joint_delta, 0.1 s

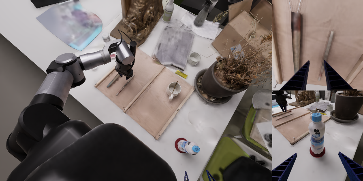R joints 57 -81 5 -106 -19 -48 -68, 190 -351 162, 71 59 -38, 64 -77 0, 102. L joints -51 48 -43 -71 65 87 55, 404 285 53, -5 1 -100, 15 -99 -2, 38. Camera 154 -7 879, 25 19 -95, 61 -80 0

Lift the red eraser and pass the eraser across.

R500500500500500500500501 L595582534337424419334522
